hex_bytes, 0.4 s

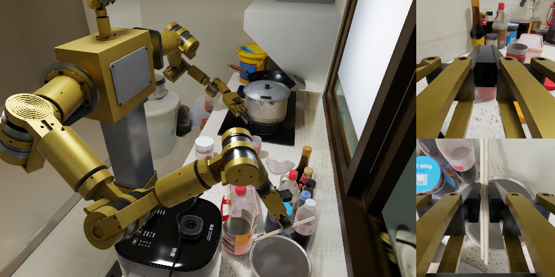R 228 652 504, 45 88 12, 26 0 -97, 9. L 200 705 1194, 37 18 -91, -93 1 -38, 0. Camera 873, 0 56 83, 100 0 0

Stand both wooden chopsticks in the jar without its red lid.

9D260E55084B91B7A7FFF800800800800800800FFF
